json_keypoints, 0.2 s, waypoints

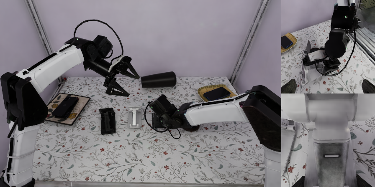R 354 -76 62, 68 11 -72, 13 -99 -4, 66. L 332 55 282, -26 -85 -45, -92 36 -14, 94. Camera -172 1 668, 76 3 -65, 3 -100 -1
{"right": {"points": [272.1, -90.2, 148.4, 348.2, -33.7, 63.1, 359.2, -119.1, 59.9]}, "left": {"points": [364.0, 157.4, 336.0, 279.8, 75.1, 274.3, 385.2, 34.6, 290.0]}}

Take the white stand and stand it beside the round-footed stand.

{"right": {"points": [272.5, -91.9, 121.5, 355.6, -64.9, 36.2, 358.3, -110.2, 36.5]}, "left": {"points": [363.9, 158.2, 339.0, 279.6, 76.4, 276.7, 385.1, 35.0, 293.5]}}
